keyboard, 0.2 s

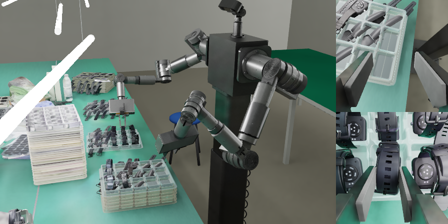R -268 842 2075, 9 82 -56, -99 1 -14, 20. L 9 674 1373, -21 77 61, 90 -9 43, 40. Camera 903, 0 34 94, 100 0 0

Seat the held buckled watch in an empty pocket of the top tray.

R> r5 x13 L> x2
